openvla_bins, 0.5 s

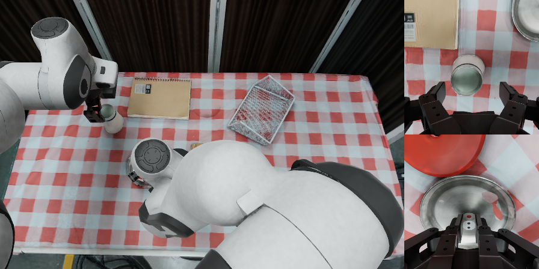R -162 96 896, -20 17 97, -76 59 -26, 16. L -294 -80 871, 0 39 92, 0 92 -39, 70. Camera 896, 0 -40 -92

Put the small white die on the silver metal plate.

128 130 131 128 128 128 0 128 129 133 128 128 128 212
